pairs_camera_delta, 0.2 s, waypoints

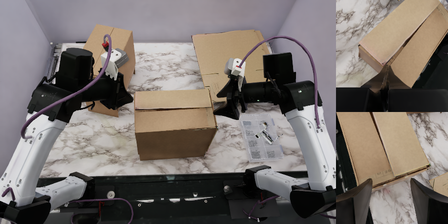R 158 -30 749, -87 3 50, 27 -82 51, 62. L -117 -44 720, 68 -15 72, 69 44 -57, 0. Camera 933, 4 -50 -86

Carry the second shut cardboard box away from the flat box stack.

R: position x=+27 y=+0 z=+2 rotation rx=+4.2 ry=-4.6 rz=-4.3 grip=+27 | L: position x=-27 y=+11 z=+8 rotation rx=-3.0 ry=-2.1 rz=-5.6
